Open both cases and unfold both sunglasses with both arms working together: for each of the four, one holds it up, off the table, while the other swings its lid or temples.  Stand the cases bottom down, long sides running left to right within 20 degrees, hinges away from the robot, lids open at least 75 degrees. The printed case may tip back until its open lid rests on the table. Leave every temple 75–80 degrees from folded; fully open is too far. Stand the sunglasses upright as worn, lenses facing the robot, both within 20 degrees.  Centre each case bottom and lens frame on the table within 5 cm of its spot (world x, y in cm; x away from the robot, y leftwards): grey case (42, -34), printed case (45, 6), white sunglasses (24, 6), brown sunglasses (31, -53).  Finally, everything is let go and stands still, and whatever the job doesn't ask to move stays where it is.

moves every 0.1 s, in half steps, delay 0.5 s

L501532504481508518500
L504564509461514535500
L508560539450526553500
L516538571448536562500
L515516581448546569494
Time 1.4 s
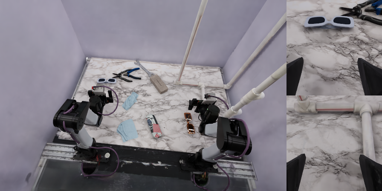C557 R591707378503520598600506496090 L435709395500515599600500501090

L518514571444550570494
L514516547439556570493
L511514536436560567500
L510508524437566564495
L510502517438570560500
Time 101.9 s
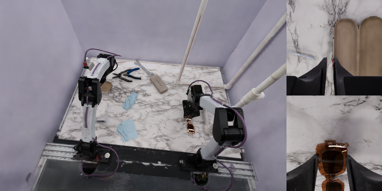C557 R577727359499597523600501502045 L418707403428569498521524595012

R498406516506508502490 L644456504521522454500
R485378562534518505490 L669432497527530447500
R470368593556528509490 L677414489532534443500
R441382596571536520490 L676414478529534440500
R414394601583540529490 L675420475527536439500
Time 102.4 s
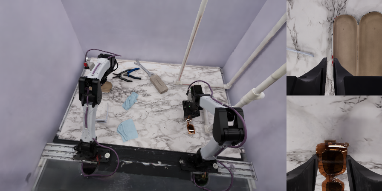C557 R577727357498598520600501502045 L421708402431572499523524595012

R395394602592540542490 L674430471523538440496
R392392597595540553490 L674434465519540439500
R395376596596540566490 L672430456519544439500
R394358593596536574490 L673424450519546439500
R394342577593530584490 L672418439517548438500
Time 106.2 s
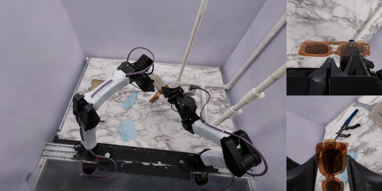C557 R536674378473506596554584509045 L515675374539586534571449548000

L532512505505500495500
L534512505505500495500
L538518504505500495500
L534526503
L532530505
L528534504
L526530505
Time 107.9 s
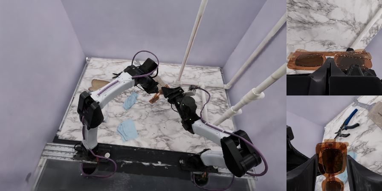C557 R536675378473507596554583509045 L521682376540585535571447547000

L509508496
L507504498
R499496502 L506502500
R499492502 L504498499
R499490502 L504496499
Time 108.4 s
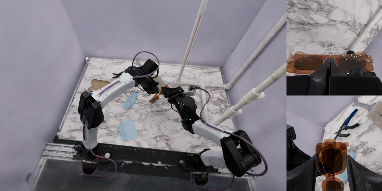C557 R536675378473507596554583509045 L522683376539585535571447547000

R498490499 L502496501
R498490499
R498490499
R499490502
R499490502
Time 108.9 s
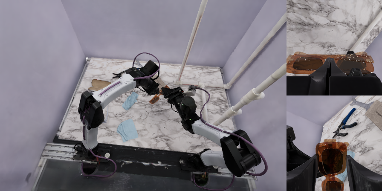C557 R536676378474508596555583508045 L522684376539585536570447548000

R499490502
R499492502
R499492502
R499492502
R500492500
R498492499
R500492500
R500492500
R500492500
R498492499
R498492499 L497496495
R500492500 L496494493498502501500
R500492500 L492484490
R500492500 L487476486
R498494499 L488472484
L486470482499502502500
L488476482
R500506500 L489482487
R501510498 L492490490
R502512499 L496496493
R502512499 L495496495
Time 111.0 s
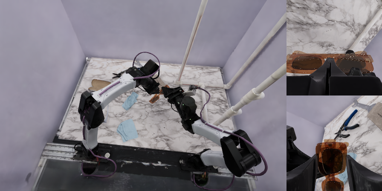C557 R536674378474506596554583510045 L523683376540584536570447547000

R502512499 L497502495
R501512498 L501506498
R501512498 L501508498
R501512498 L502512499
R501512498 L502514499
R501512498 L502514499
R501512498 L502514499
R502510499 L502512499
R502508499 L502510499
R501508498 L502508499
R501504498 L502508499
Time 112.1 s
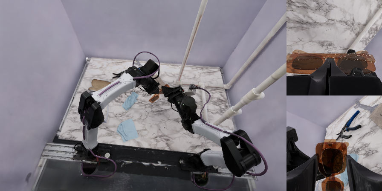C557 R536674378473505596553584510045 L523682376540584536570447547000

R501504498 L502506501
L502504499
hold
hold
hold
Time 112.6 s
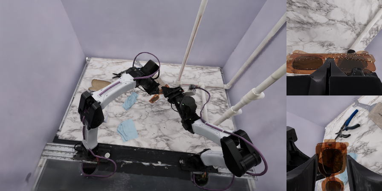C557 R536674378473506596554584509045 L523683376539585536570447547000

L503504503
L504504507501500498500
L505512514501502498514
L503516519501502498506
L496522528501502498513
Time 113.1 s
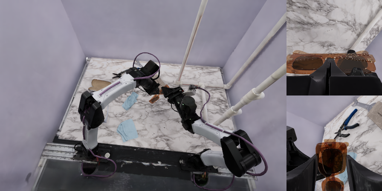C557 R536675378474507596554583509045 L523684375539585536571447547000

R496496499 L492522535499502498505
R496496499 L483520539498502499526
R496496499 L475516545498500499519
R496496499 L467508551500498500525
R498496499 L465500553502498501512
L464492554502498499517
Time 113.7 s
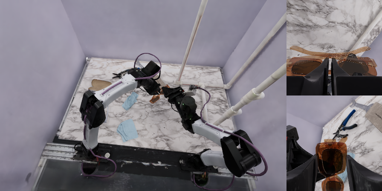C557 R537675378474508596555583508045 L524686377540585536571447546009

L469486554505498497509
L474482543505498497507
R502504501 L477480537505500497509
R502506501 L481480532505500497509
R502506501 L481478532503500497506
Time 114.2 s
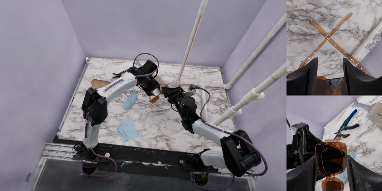C557 R536675378473507596555583509045 L521692383539586533572449548042

R502506501 L479480532
R502506501 L479480530
R502506501 L478482527
R502506501 L479482525
R500506500 L482482522
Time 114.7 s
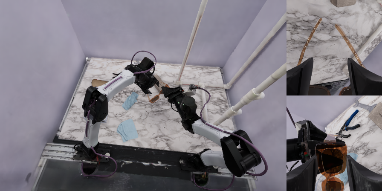C557 R536674378473506596554584510045 L518693388539586534571449547057

R500506500 L481482516
R500506500 L483482510
R500506500 L483480508
R500506500 L485480508
R500504500 L485480508
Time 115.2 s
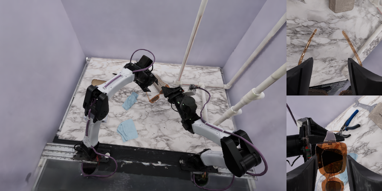C557 R536674378473506596554584510045 L517693392540585534571448547058

R500504500 L486484506
R500504500 L489492501
R500504500 L495498496
R500504500 L500496494
R500504500 L501496496
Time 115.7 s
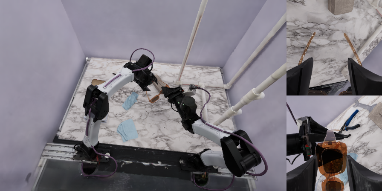C557 R536674378473506596554584510045 L517692393540585535571447547058

R500504500 L501496498
hold
L502496499
hold
L501496498
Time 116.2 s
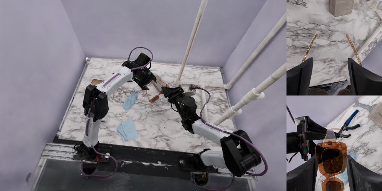C557 R536674378473506596554584510045 L515691394540585534571448548058

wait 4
L501496498502498501505
L500496500504498501505
L501496498504498501510
L498494499504498501507
L498494499502498501512
L500496500502498499508
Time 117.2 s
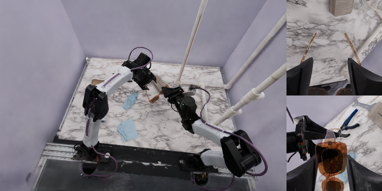C557 R536675378473507596554583509045 L515691394540585534571448548058

L500498500502498501506
hold
hold
hold
L501500502501498498505
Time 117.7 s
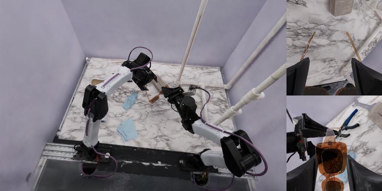C557 R536675378473507596554583509045 L515690394540585535570447548072

L501500502501498498505
hold
hold
hold
hold
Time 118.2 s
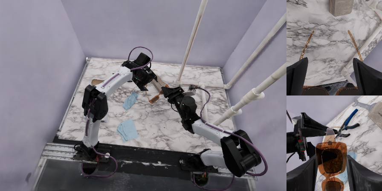C557 R536675378473507596554583509045 L514690394539585536571447547075

hold
hold
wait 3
L498500499500502500507
L500500500500502500507
L500500500500502500505
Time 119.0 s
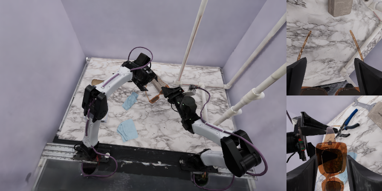C557 R536675378473507596554583509045 L515690394540584536570447548079

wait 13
L493500494497498503500
L488498491496498505500
L471478486499494510490
L455458481503488513490
L441422473512482518493
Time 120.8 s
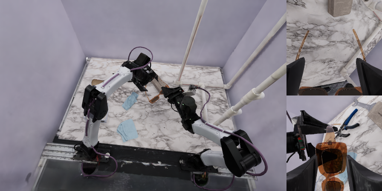C557 R536675378473507596554583509045 L515690394540584536570447547085

L432390467521478520500
L437368464529478516509
L445362460531478515509
L455394469526480511511
L460426479518480511505
L467472491508482510500
